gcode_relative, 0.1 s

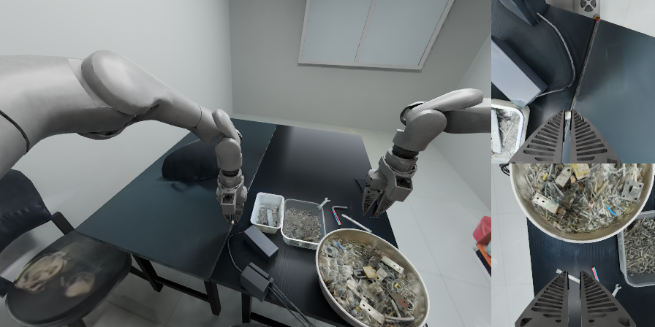R 499 -401 137, 0 0 -100, 35 94 1, 21. L 530 71 49, 0 1 -100, 4 100 1, 10. Base. Camera 52 23 669, 81 0 -59, 0 -100 0

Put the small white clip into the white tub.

T1 G91 G1 X0.0 Y0.0 Z0.0 A0.0 B0.0 C0.0 S21.6
T2 G91 G1 X0.4 Y0.5 Z5.6 A0.0 B0.0 C0.0 S5.4
